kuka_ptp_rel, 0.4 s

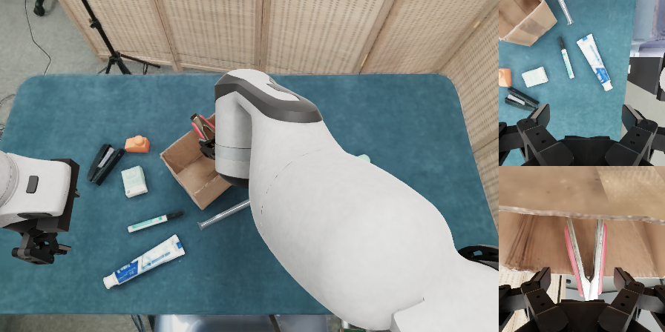R joints 26 18 -1 -123 112 160 5, 587 30 171, 49 58 -65, -76 65 0, 76. L joints 1 -40 0 -153 0 113 44, 336 254 318, 0 -1 -100, -100 -4 0, 85. Camera 220 -52 854, 37 0 -93, 0 -100 0

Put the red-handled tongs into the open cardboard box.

R: PTP_REL {A1 0.69, A2 -6.48, A3 -0.19, A4 -3.30, A5 -29.71, A6 1.56, A7 29.81}
R: GRIP(76.2)
